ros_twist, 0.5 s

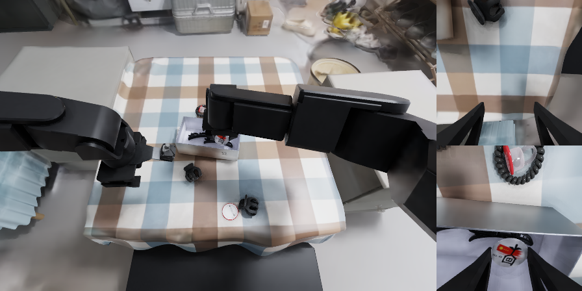R 527 16 47, 0 -1 -100, -4 -100 1, 42. L 381 213 125, 0 0 -100, -100 -6 0, 59. Base. Camera 216 24 545, 49 0 -87, 1 -100 0

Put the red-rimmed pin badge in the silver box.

right_twist: {linear: {x: 0.000, y: 0.002, z: -0.005}, angular: {x: 0.00, y: 0.00, z: 0.00}}
right_gripper: {position: 0.053}
left_twist: {linear: {x: 0.000, y: 0.000, z: 0.000}, angular: {x: 0.00, y: 0.00, z: 0.00}}
left_gripper: {position: 0.061}
cmd_vel: {linear: {x: 0.000, y: 0.000}, angular: {z: 0.000}}
